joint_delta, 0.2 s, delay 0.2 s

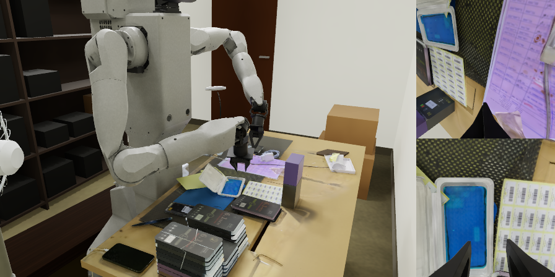R joints -28 -23 62 106 37 -44 83, 378 106 98, -10 30 -95, 94 34 1, 35. L joints 32 93 -79 -118 -50 -27 4, 324 332 113, 19 -59 -79, -25 74 -62, 0. Camera 958 -983 679, -53 77 -34, 82 57 0

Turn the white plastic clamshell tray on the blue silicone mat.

R521502497462493536462501
